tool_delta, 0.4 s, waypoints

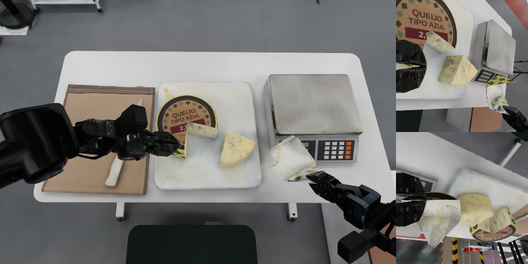R 312 695 147, -47 63 61, -24 -76 60, 2. L -54 680 232, 73 67 16, 22 0 -98, 0. Camera 866, 1 93 37, 100 -1 0

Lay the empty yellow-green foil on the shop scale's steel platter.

R461531496498494504498 L500500500500500500500
